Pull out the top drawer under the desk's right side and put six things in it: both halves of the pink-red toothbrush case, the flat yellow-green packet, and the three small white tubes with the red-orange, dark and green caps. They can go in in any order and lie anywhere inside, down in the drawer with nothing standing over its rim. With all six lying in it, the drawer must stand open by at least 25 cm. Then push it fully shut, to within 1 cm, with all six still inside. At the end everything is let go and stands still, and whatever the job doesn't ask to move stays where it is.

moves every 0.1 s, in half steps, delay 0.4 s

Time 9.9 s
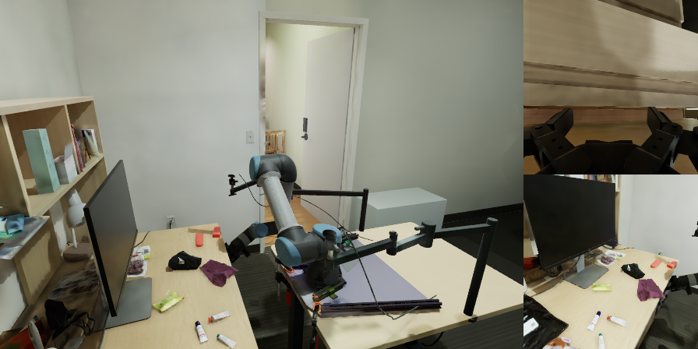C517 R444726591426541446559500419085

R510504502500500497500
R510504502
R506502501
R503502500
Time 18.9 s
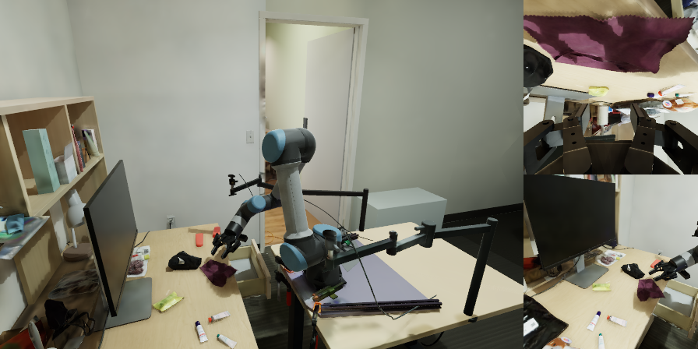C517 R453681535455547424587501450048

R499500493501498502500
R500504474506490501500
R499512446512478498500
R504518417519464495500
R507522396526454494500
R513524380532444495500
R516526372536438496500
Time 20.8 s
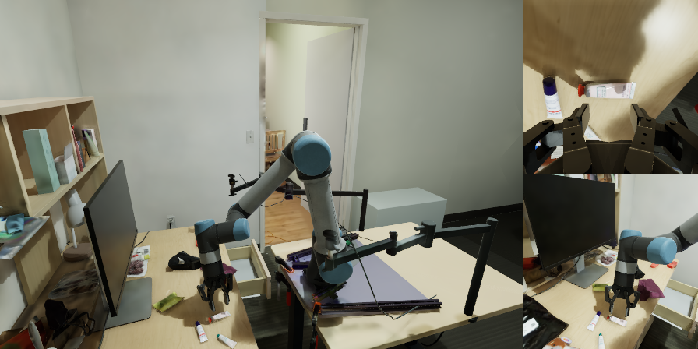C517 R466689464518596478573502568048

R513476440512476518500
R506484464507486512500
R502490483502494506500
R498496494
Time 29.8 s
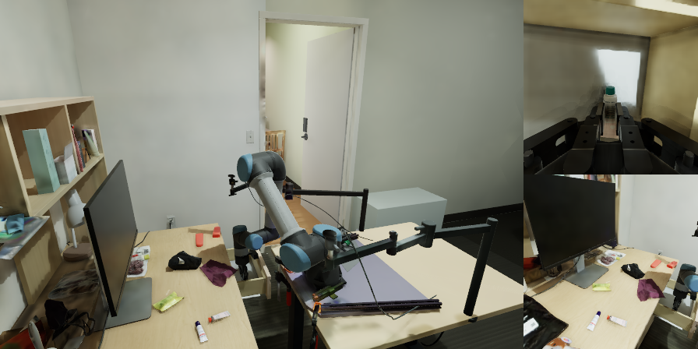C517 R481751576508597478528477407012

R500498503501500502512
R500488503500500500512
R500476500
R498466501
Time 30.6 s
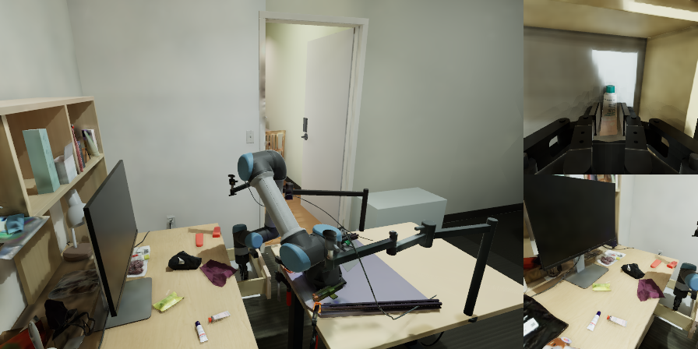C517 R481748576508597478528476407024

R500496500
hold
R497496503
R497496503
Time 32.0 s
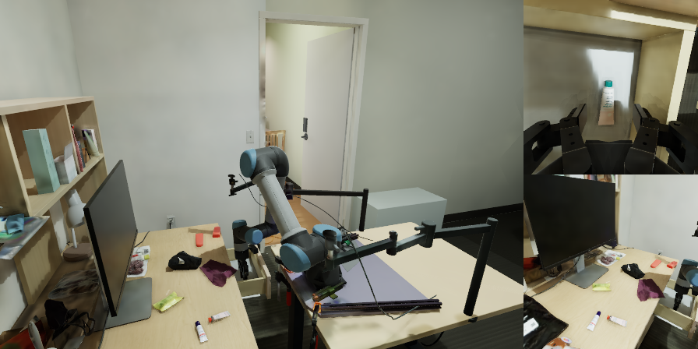C517 R480740577507597479535478409053

R489364493504442515500
R495374488503446513500
R499392483503452510500
R502416483504462507500
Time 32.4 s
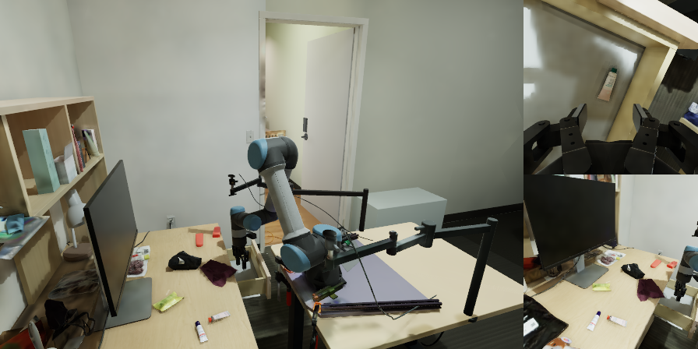C517 R476718579505598483564484425053

R503446487501476504500
R502476493501490502500
R502496499
hold
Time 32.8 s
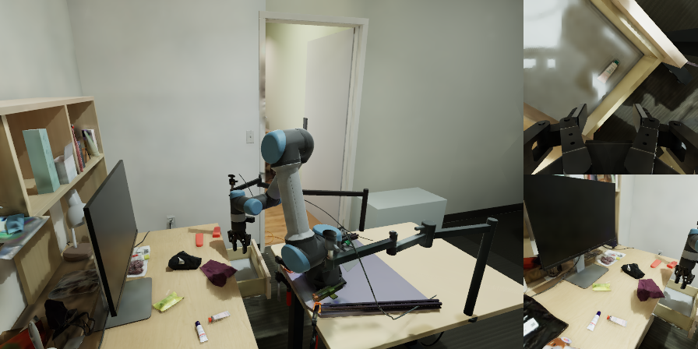C517 R475698576503599486584491447053

hold
hold
R499500496500496500500
R491500486498486501500
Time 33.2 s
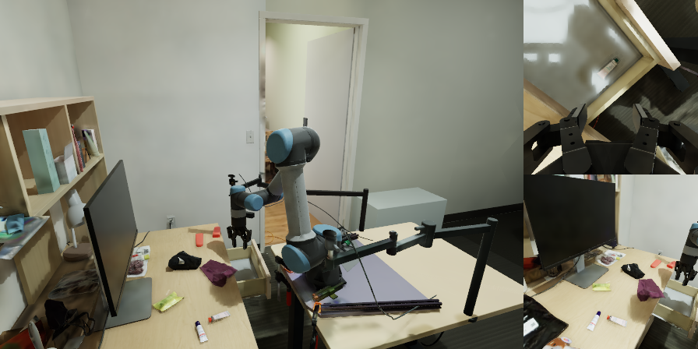C517 R476695575502599487587491451053

R480498470500474503500
R468496451500460503500
R458492433503448503500
R452490417501434504500
R449488404502424506500
R446488391501416507500
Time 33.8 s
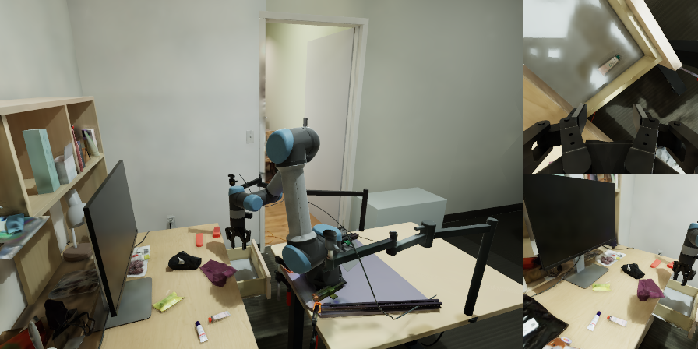C517 R473694571503599487592493463053

R449486379502410509500
R450484367502404509500
R458482358502400509500
R465482350504396507500
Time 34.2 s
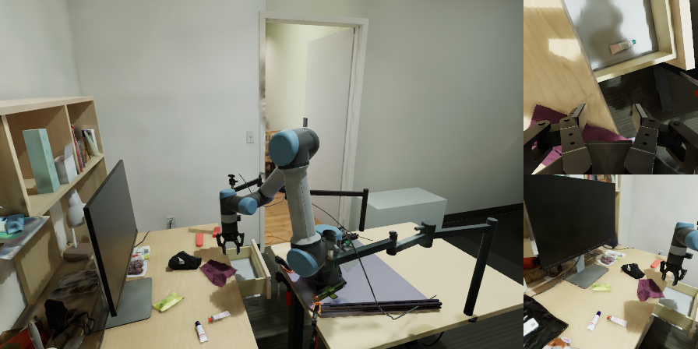C517 R464693554505599490600496506053

R475482347501396507500
R484480345501394507500
R493480347501398507500
R503480350502400506500
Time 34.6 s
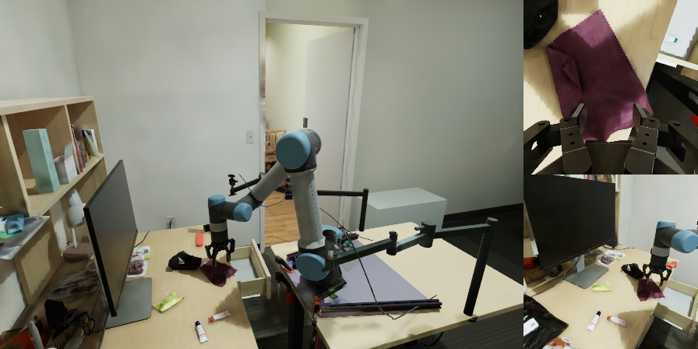C517 R457690530505600494578500563053

R509482357502404506500
R516484365502410506500
R520484377501418507500
R523486390501428504500
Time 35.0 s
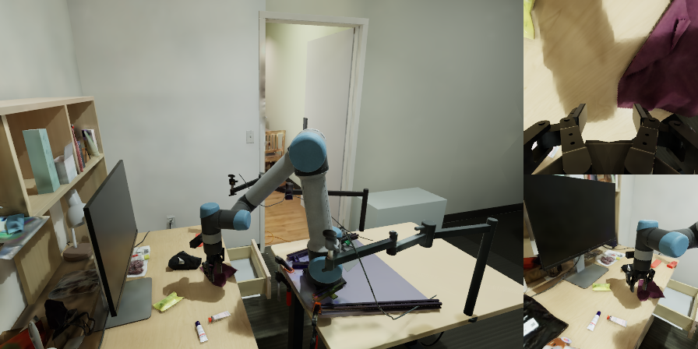C517 R455687502504600497524502597053

R523486408501436504500
R521490425501448502500
R517492445500462503500
R510494465501478502500
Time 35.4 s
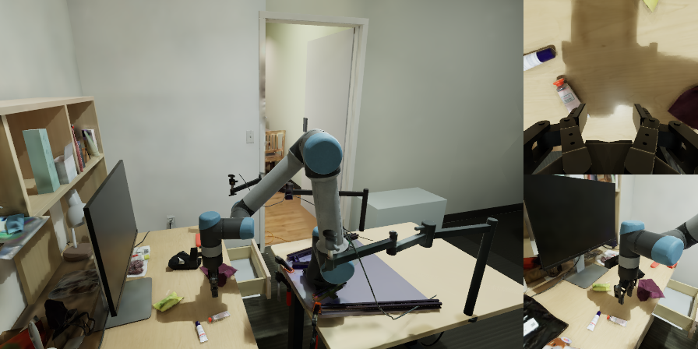C517 R459685479502600499472501596053

R504496486501490502500
R502498496
hold
hold
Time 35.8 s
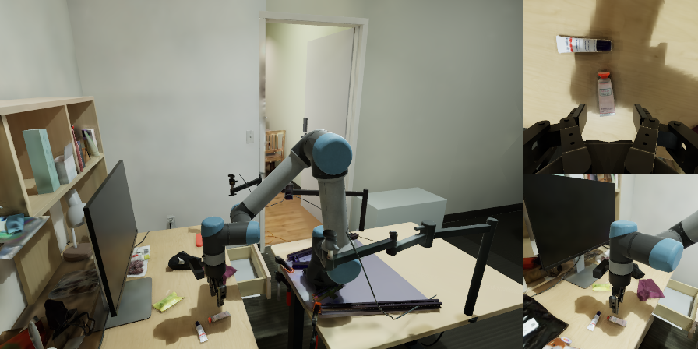C517 R463683468500600500448500585053

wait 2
R497520500498498501500
R496566501500494500500
R500608500500492500500
R504604502500494497500
R506558501
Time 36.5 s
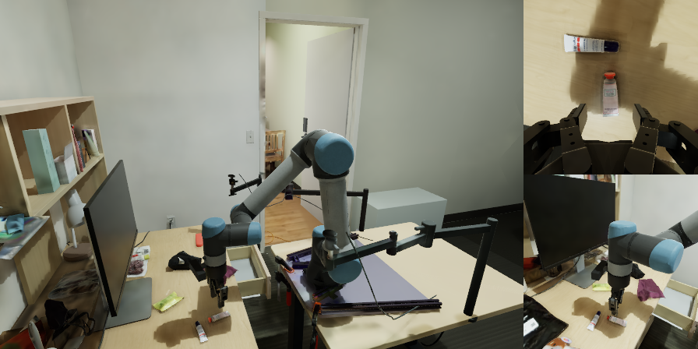C517 R463684468500600500447500585053

R504520502
R504504499
R503504500
R503504500
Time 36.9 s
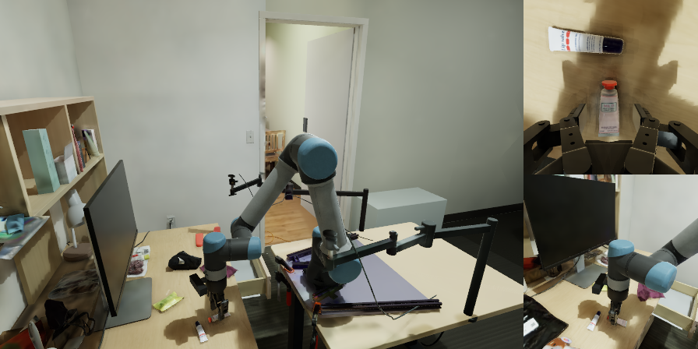C517 R462699468500600500444500583053

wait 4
R502500499500500500460
R500500500500500500460
R500500500500500500460
R500500500500500500465
R500498500500500500476
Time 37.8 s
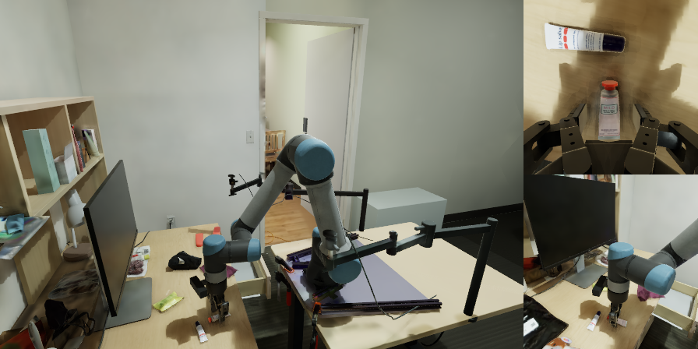C517 R463700468501600500444500583051

R500498500500500500476
R500488500500500500477
R500476500
R500464500
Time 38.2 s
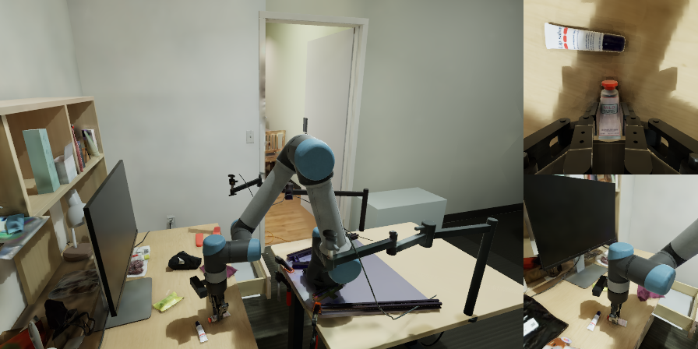C517 R463700468501600500444500583023

R497462500
R496462498
R496462498
R496464498
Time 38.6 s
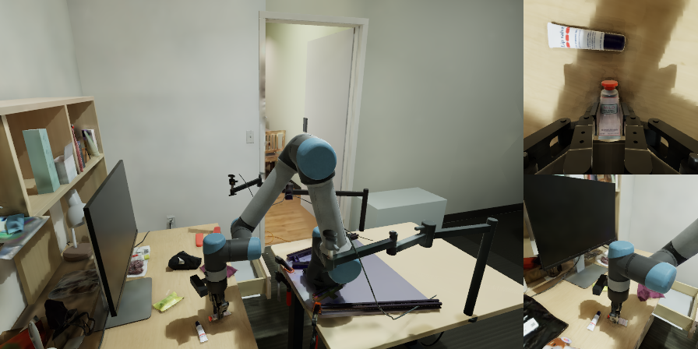C517 R463697468501600500444500583023

R494476499
R494488499
R496494498
R497494500
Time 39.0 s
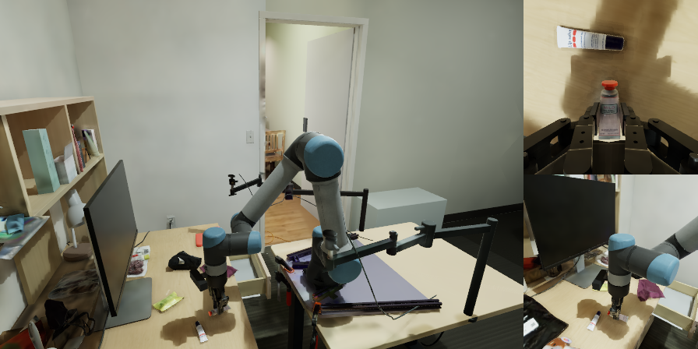C517 R464691468501600500444500583023

R497496500
R497496500
hold
hold
hold
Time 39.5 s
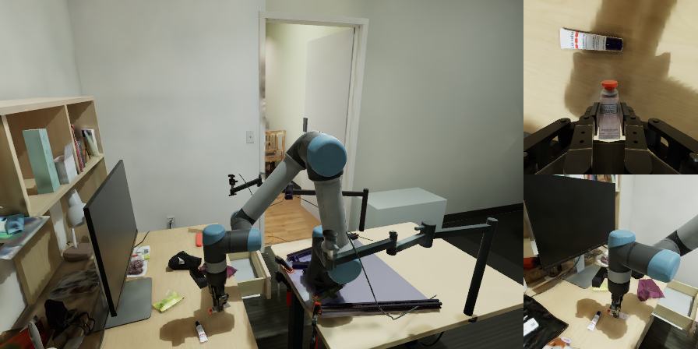C517 R463690468501600500444500583023

hold
R493500511
R481500539500506503490
R461502584499514506490
R446504633501522507490
R441504676502526509490
R449504711505532509490
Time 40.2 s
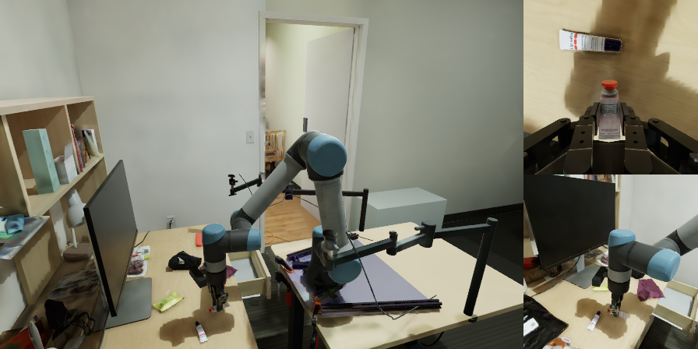C517 R462689470500600500444500583023

R464506742506536511490
R487506760508538509490
R511506771509538508490
R538504766509538505490
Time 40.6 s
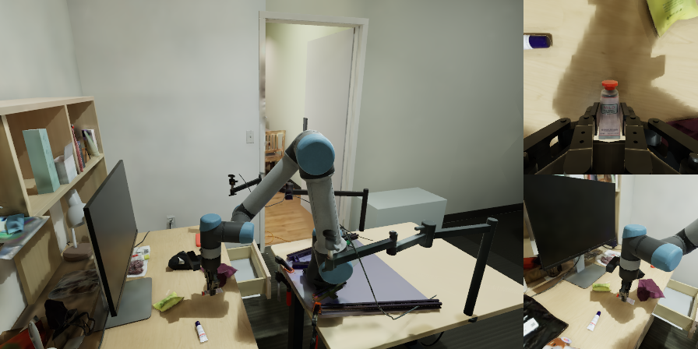C517 R451689498494600501458496591023

R564504753509538505490
R582504731509536505490
R592506699510532502490
R590504662508526501490
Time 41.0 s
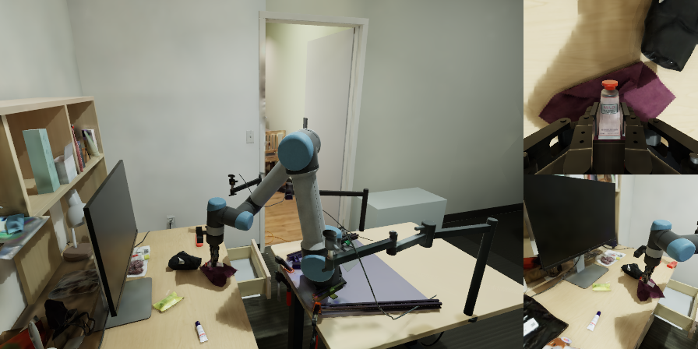C517 R451689545489599509481489598023

R577506618506520498490
R551506572504512499490
R524506529
R508504506
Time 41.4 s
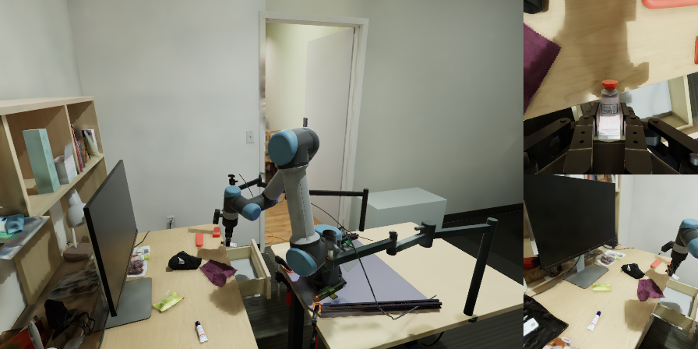C517 R465689583489598517502483599023

R504504499
R504504499
R504504499
R503504497
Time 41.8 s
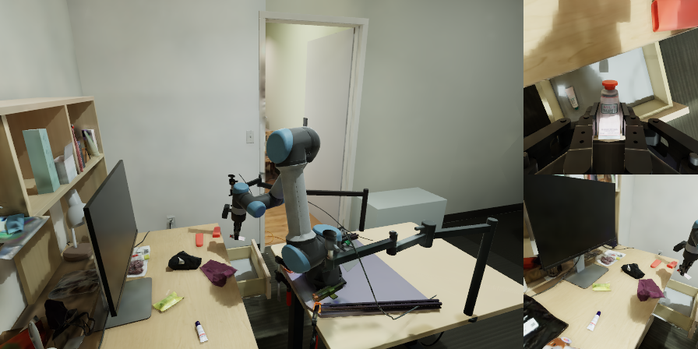C517 R471689592490598520507481598023

R503504497
R502504499
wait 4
R501512504497498500490
R503548513491494495490
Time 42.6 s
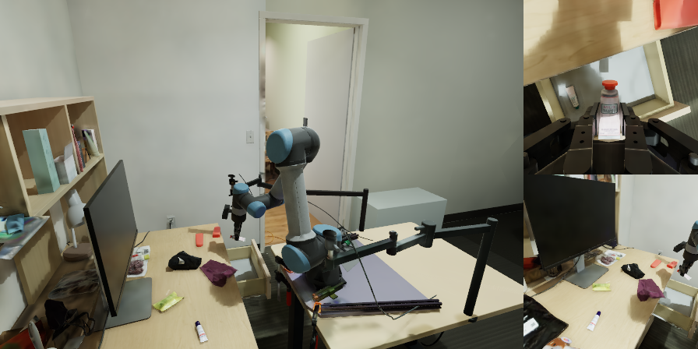C517 R471689592491598519507481598023

R507596528484486490490
R512644534476478486490
R522678533471474487490
R532698523467472488490
R542700510470474491490
R543684496469476494490
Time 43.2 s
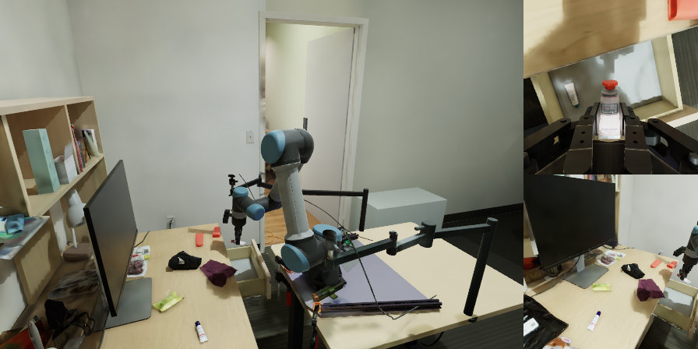C517 R473704595495599511499489599022

R538650489475482498490
R524596491483488498490
R510544497493494501490
R500510500
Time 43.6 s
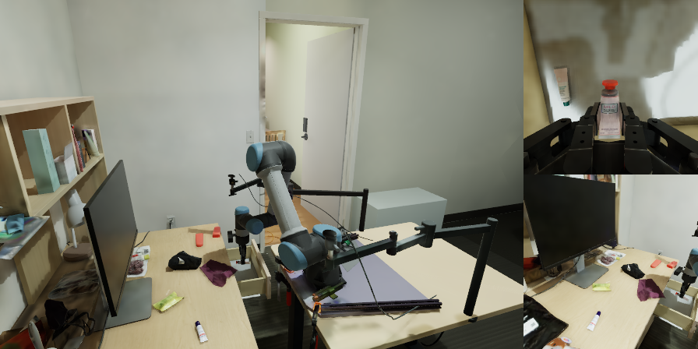C517 R480739597501600490482510598022

hold
hold
hold
hold
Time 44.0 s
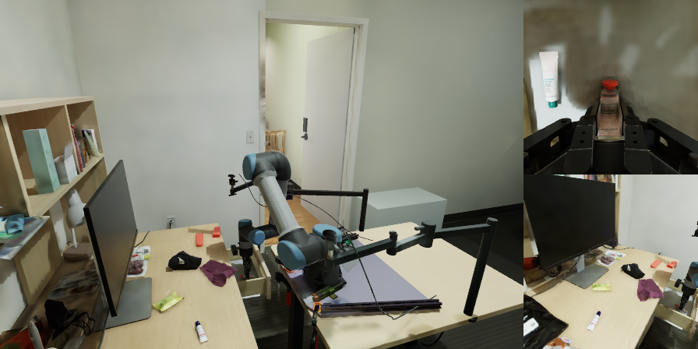C517 R483751596502598483477517596022

hold
R500500500500500500514
R500500500500500500512
R501488502500500500512
R501476502500500500505
R500464500
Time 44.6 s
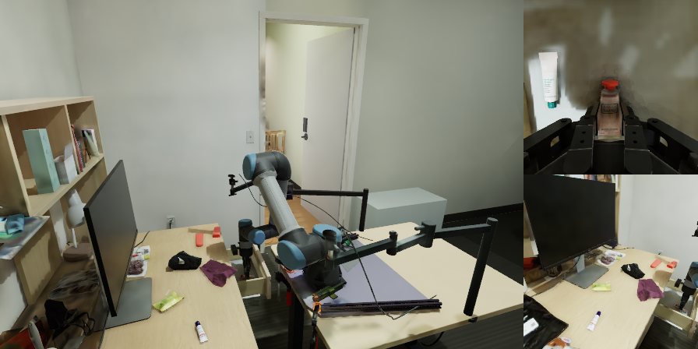C517 R483751596502599483477517596022

R500470500500500500514
R500476500500500500514
R502486499500500500513
R500492497
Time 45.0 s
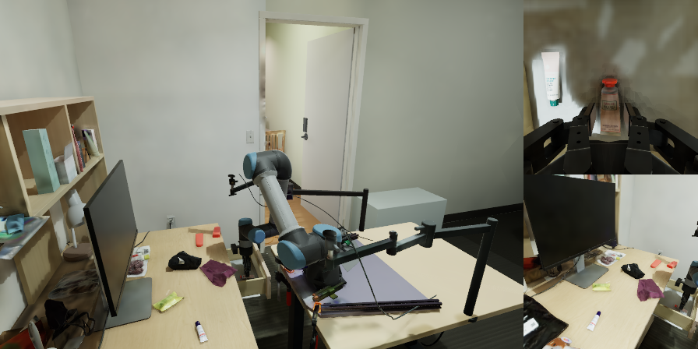C517 R483748596502599483477517596034

R500496497
hold
hold
hold
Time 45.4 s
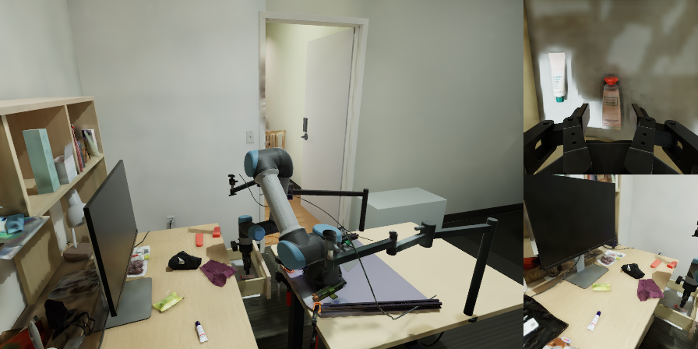C517 R483745596502599483477517596048

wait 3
R496488498502504499500
R482454494504510499500
R464408485507520499500
R451366473511530501500
R447342455514536501500
R452332441513540503500
R458338431511538504500
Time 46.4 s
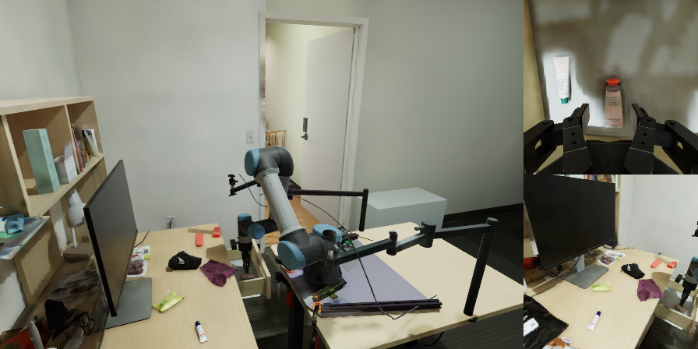C517 R480738595502599485482515597048

R470356432509536505500
R480388438508528504500
R491428458505520503500
R498468478501508502500
